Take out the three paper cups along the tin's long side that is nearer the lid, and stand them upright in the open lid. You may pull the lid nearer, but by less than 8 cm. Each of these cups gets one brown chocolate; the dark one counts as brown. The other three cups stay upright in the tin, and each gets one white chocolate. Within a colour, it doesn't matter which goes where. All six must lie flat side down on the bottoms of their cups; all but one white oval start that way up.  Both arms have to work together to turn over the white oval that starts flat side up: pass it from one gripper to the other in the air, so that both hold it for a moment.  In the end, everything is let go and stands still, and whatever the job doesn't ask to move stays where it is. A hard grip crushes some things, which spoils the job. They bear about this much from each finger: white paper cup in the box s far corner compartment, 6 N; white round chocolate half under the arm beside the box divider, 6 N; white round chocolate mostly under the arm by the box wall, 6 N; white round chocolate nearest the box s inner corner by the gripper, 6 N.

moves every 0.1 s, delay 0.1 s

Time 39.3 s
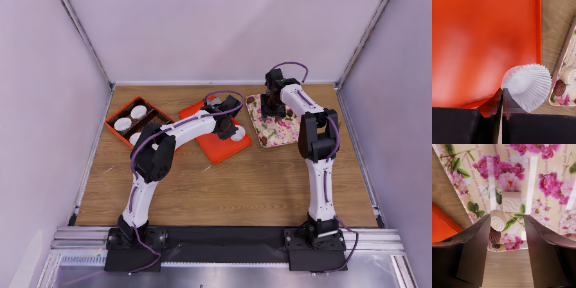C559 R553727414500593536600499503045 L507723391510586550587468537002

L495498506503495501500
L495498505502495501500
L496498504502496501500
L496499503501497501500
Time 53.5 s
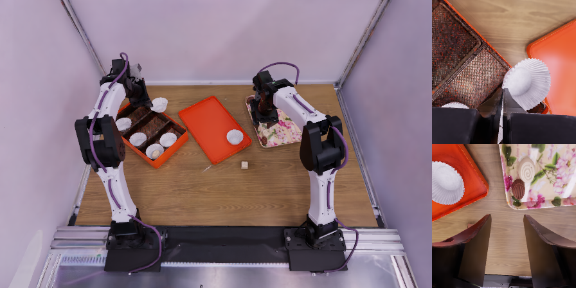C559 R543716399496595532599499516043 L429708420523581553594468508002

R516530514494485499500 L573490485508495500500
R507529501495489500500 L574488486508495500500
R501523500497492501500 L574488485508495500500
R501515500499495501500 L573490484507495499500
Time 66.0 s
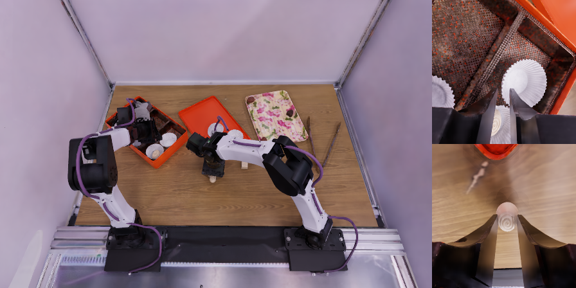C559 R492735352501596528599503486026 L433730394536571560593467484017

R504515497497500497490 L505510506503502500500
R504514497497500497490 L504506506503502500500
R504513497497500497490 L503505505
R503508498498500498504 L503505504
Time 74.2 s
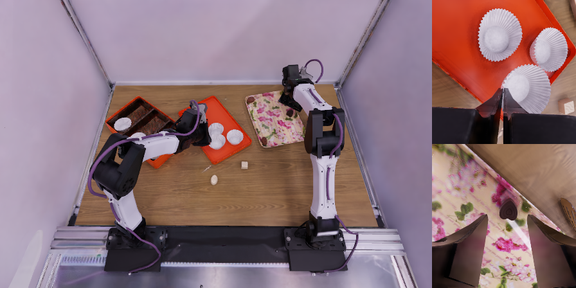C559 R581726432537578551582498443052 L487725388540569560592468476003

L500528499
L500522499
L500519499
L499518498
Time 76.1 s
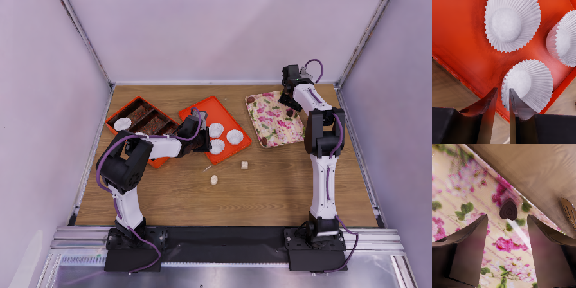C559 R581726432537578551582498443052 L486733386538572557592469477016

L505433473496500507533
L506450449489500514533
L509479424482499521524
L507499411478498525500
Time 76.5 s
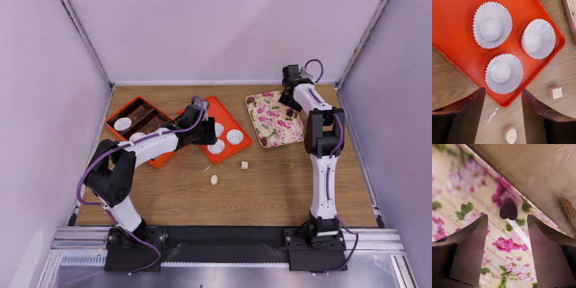C559 R581726432537578551582498443052 L489715380536574556593472476048

L499514419479496526500
L493520430481494525500
L490526455486493522500
L489533472488493519500
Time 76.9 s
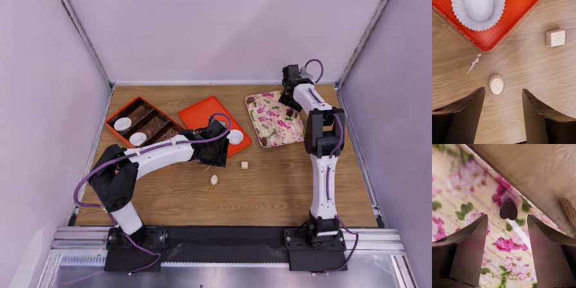C559 R581726432537578551582498443052 L494721354518591537597490477049

L490527486493494513500
L493517495497495508500
L496503499501497504500
L497498500501498503500
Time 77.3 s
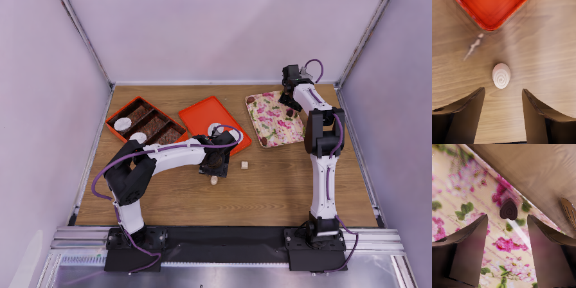C559 R581726432537578551582498443052 L492729351507595531598498482049

L497498500
L497498499
L497498499
L497497499
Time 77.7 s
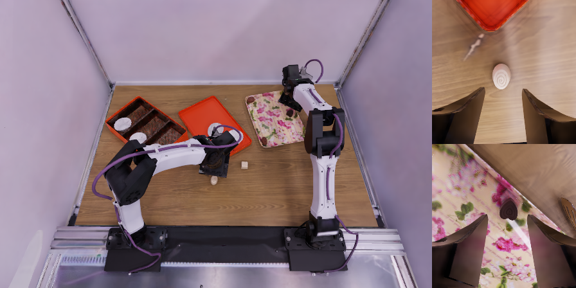C559 R581726432537578551582498443052 L492729351507595531598499482049

L497497499
L498497499
L498497499
L500497500
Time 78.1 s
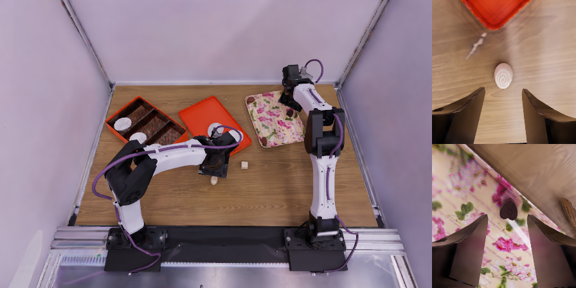C559 R581726432537578551582498443052 L491729350505595532599501483049

L501497501
L502498502
L502499501
hold
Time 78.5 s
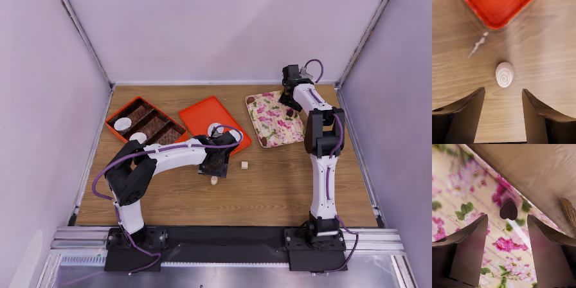C559 R581726432537578551582498443052 L491729350504595532599501483049

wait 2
R500505500501498500500 L500506500
R500511499501497501500 L500511500
R499518499501496501500 L500517500
R500524497500496500500 L499523499
R501524498 L498525498
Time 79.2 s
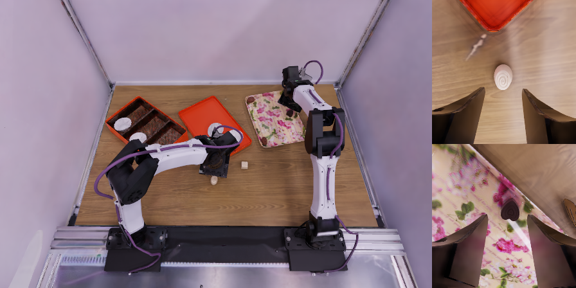C559 R580728432535578552583499445052 L492730351504595532599501483049

R502523499 L495526497
R502520499 L496522497
R502520499 L497519498
R502519497 L497514498
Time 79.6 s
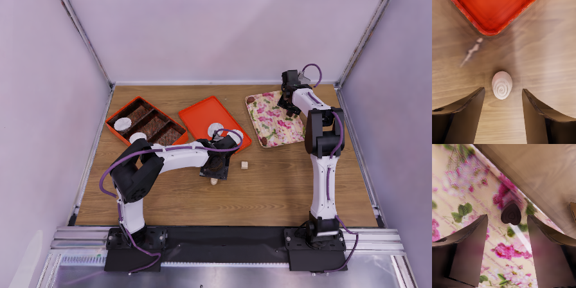C559 R580731432535577553584499446052 L492735351504595532599501483049

R502517496 L496512497
R502517495 L495510496
R502518494497500500500 L494509496
R502517494497500500500 L494509495
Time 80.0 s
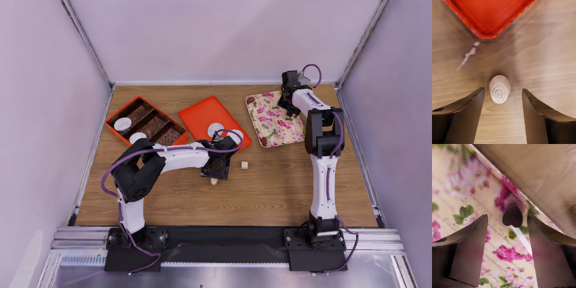C559 R580732433535576555584500446052 L493736352505594533599500483049

R502517494497500500500 L493509495
R502516494497500500500 L494507496
R502512496 L497504498
R502509498
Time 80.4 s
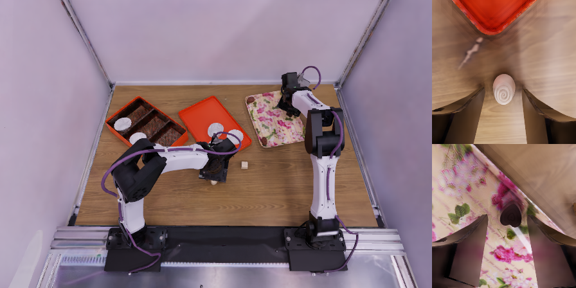C559 R580734432534577554584500446052 L491738350504595531599502483049

R502507500
R502507499
R502507498
R502506498
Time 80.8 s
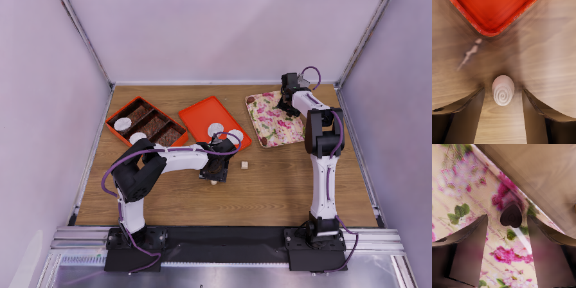C559 R580734432534577554584500447052 L491738350505595532599501483049

R502504499
R501502499
hold
hold
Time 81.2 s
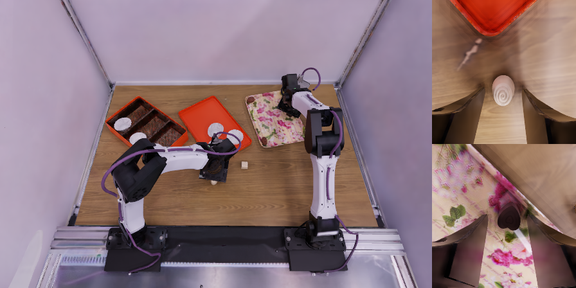C559 R580736431535578553584499446052 L491739350505595532599501483049

hold
R500499500500500500471 L500500500500500500470
R500499500500500500471 L500500500500500500470
R500500500500500500479 L500500500500500500478
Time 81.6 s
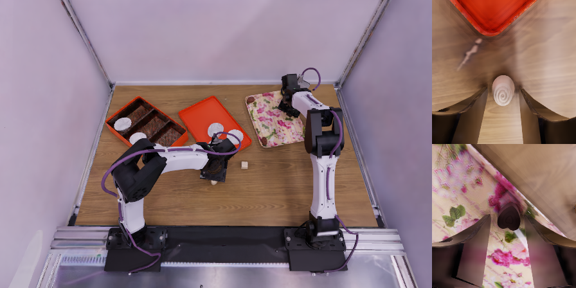C559 R580736431535578553584499446037 L491739350505595532599501483034

R500500500500500500495 L500500500500500500493
R500500500500500500495 L500500500500500500493
R500499500500500500495 L500500500500500500493
R500493500500500500505 L500494499
R500487500 L500488499
R500474499 L499474499
R499460500 L500461500
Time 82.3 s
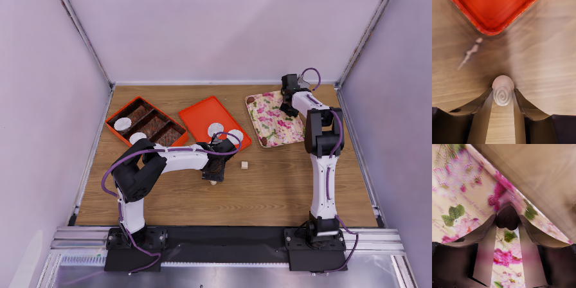C559 R580736431535578552584499446029 L491739350504595531599502483026

R496439499501496500500 L500441503501498498490
R492421500503492500500 L503425507502496497490
R470422488503481500500 L484426517502491497490
R450426477504471500500 L463434523501486499504
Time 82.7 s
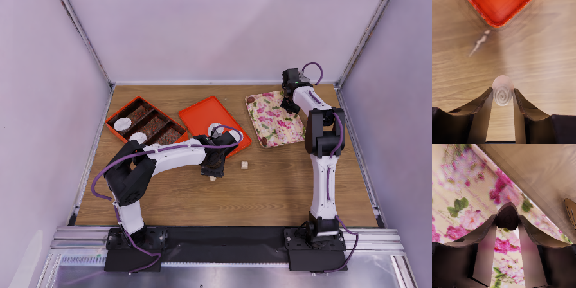C559 R580728430533580551586497449029 L491725351504595532599501484026

R429444467504463500500 L438459532499481501500
R414466461503459500500 L427476538498480502490
R407483464503457501500 L427487541499481501490
R410490467504457502500 L430491541500484500490
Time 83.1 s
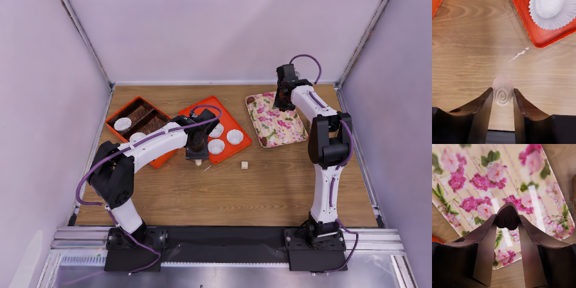C559 R563715420516580558598496478029 L474715361497595532600501505026

R413488469505458502500 L432492541501486500504
R414482469507459503500 L433492541501487499500
R416478472508460504500 L434492544502487499490
R419478472508462505500 L436492549503487499490
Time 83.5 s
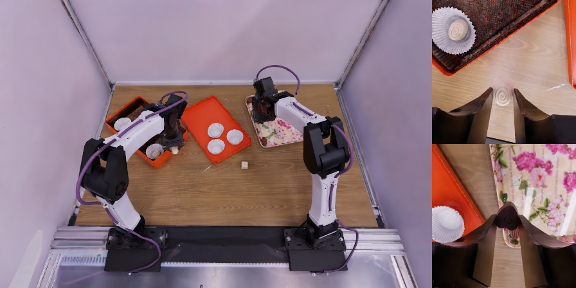C559 R535719406489582556597497523029 L447714374489595528596502529026

R432486477507468504500 L437492553503487499490
R444494480506473504500 L437493554503486499504
R462498487505482504500 L436493553503486499500
R475501494505489504500 L434493551502486499490
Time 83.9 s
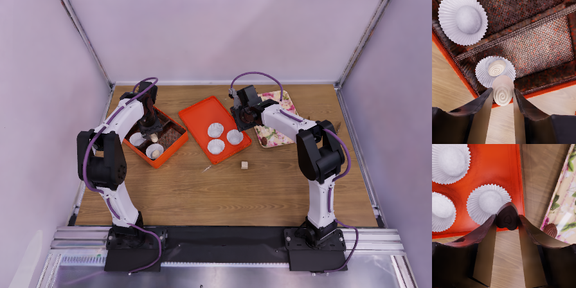C559 R519720399474581553588498547029 L428714387484595527589502545026

R484498500505494504500 L434494548501486500490
R487494502505496503500 L433494546501486500490
R489491502504497503500 L437495542500486500504
R489491501504497503500 L440496538500486499500
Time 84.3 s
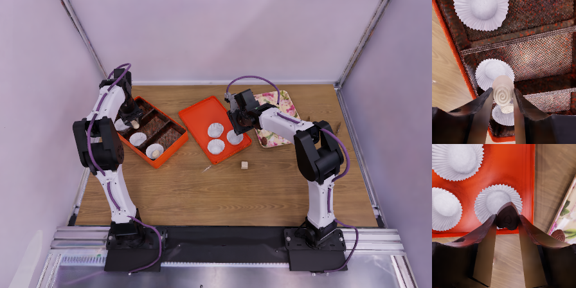C559 R517722398471580552586497551029 L407714402480594526579500561026

R490492500503497503500 L451502530499488499490
R490492500503497503500 L460508522498490499490
R491492500503498502500 L477514510498494499490
R493493499502498502500 L488515505498496499504
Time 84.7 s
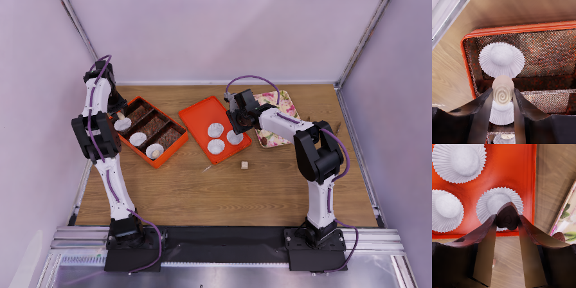C559 R516722399469579553585498552029 L391717413476594524572500570026

R496494499 L496508501
R499494500 L498503502500498500490
R501494501 L499503502
R501494501 L499503502
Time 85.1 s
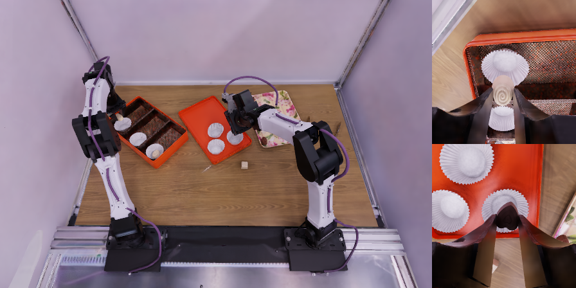C559 R514721398468578553584498554029 L389719413476595522571501571026

R501495501 L498503502500499500504
R501497501 L498503502
L499503502500499500490
L499501502
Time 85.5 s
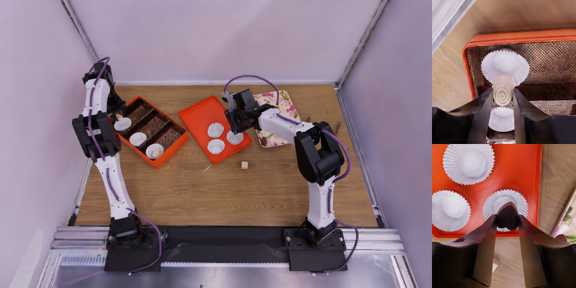C559 R514720398467578554584498554029 L389720413477595521571501571026

L499498502
L499496503502499500504
L499495502
L499496502502500500490
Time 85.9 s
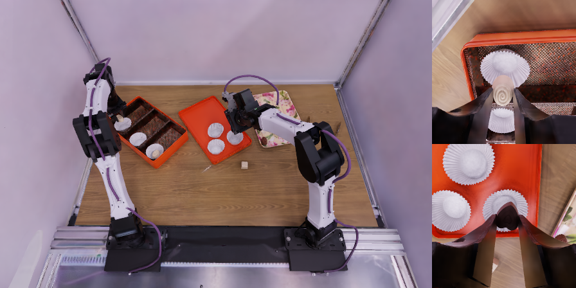C559 R514720398467578554584498554029 L389721413477595521570501571026

L499496502
L499496502
L499496502501500500504
L499496502
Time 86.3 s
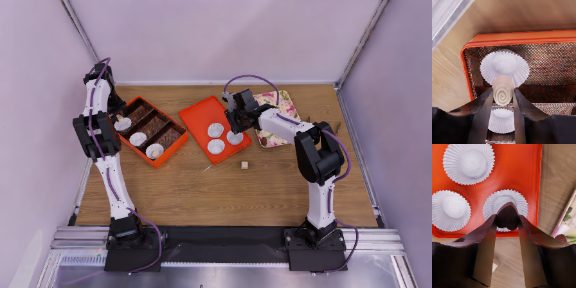C559 R514720398467578554584498554029 L389721413477595521570501572026

L499496502501500500490
hold
L500501498
L500501498499500500504
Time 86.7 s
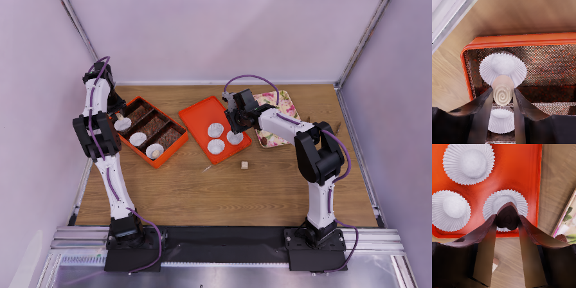C559 R514720398467578554584498554029 L389719414476594523570500572026

L500501498
L501501498499501500490
L501501498
L501501498499500500504
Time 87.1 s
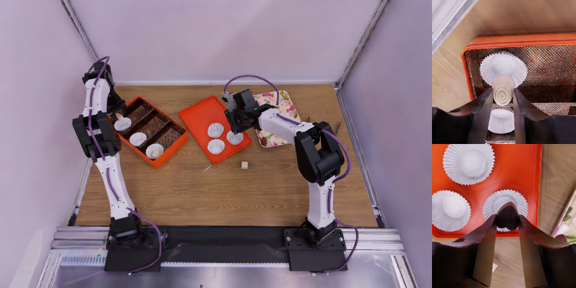C559 R514720398467578554584498554029 L389719414476594523570500572026

L501501498
R499508498 L500508499499500500490
R498516496 L499515499
R498525496 L498524500
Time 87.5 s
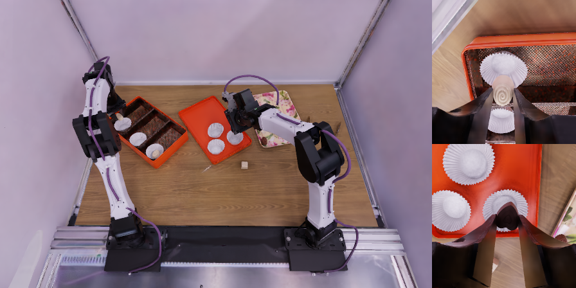C559 R514720398467577554584498554029 L389719414476594523570500572026

R499533496 L498534500500500500504
R497533498 L497535502
R496533500 L497532504502500500490
R496528500 L497525507503500501490
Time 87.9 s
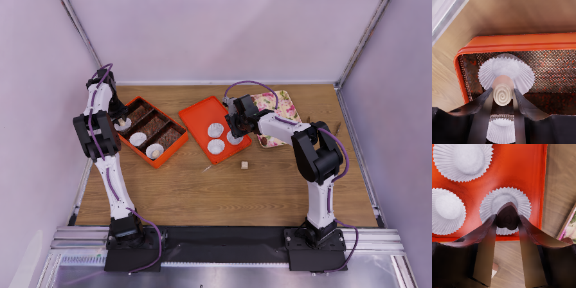C559 R515727397467578553584498554029 L389728413477595520569502572026

R496523501 L498523507503501501504
R496516500 L499522505
R497512500 L500521503501501500490
R497510498 L500517502
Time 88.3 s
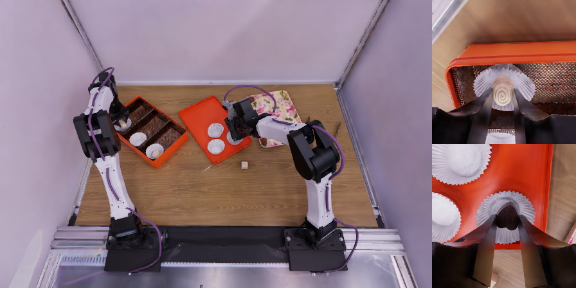C559 R514731398467577554584498554029 L388732414476594523569500572026

R498511497 L500516501500501500504
R499512497499499499514 L500514499
R499512496499499499509 L501514498498501500490
R499511497499500499506 L501514497
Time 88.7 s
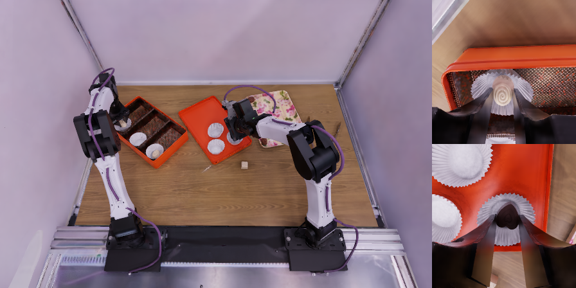C559 R514732398467577554584498554039 L388733415476594524569500572026

R500508497 L501513498498501500504
R500503499 L501513497498501500514
L501510498499501500509
R501494500 L500505499500501500506
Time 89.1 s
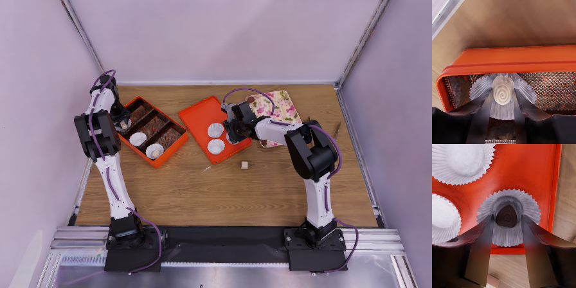C559 R513734397467577554584498555037 L388736414476595522569500572032

R501488500
R502475500 L500498502
R502463500 L500497501
R505445500500503500500 L500491500
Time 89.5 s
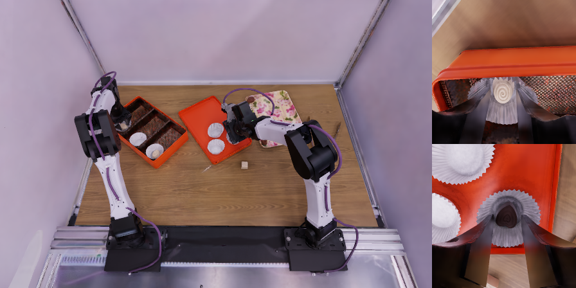C559 R514734396467579552584498555037 L388737414476595522570501572034

R507428501501506501500 L500485500
R519422502501518502500 L500471500
R532426500500529503500 L500457500
R548444495497537502500 L501437501501501500500
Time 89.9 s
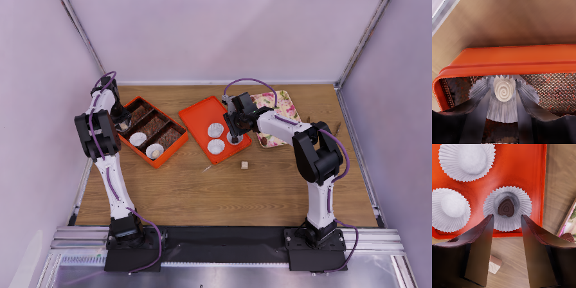C559 R514720397470578554587499550037 L388735414477595521570501572034

R559460492494542501500 L502424500501502500500
R568469493494545501500 L521425489500506500516
R571470495495547501500 L541434477497510499516
R569468494497547501500 L565463463494513498512
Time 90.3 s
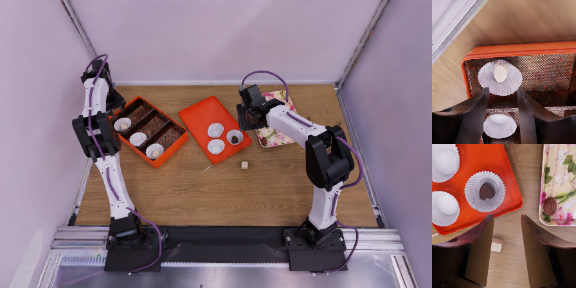C559 R530713395492583556599502512037 L388715416475593526571499570049

R568465493498547501500 L583473460496515498500
R567464492498547501500 L591481460499515499500
R568465491498547501500 L587482470504513499500
R569466489498546501500 L581484478507511499500
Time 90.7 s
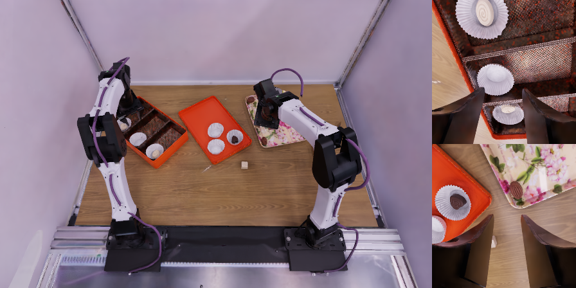C559 R547708394514585550595502470037 L415713402482596520583504555050

R569468487497546500500 L578487480507509499500
R565469486497543500500 L578489479507508499500
R561471485497541499500 L579489477507508500500
R553478484496535498500 L579489475507507500500
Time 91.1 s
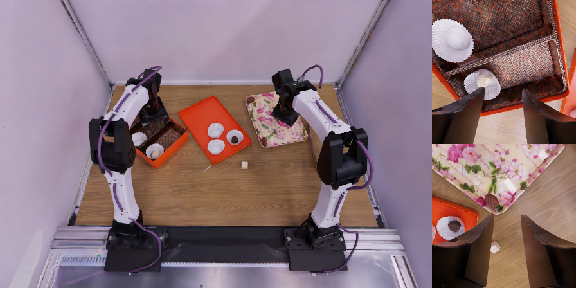C559 R563702393528587542579504439037 L436714395486596523590503543050

R548485483494530498500 L577488475507507500500
R540490484494520497500 L576488474506506499500
R535490486495513497500 L575489474506506499500
R525490488496508497500 L575490473505506499500
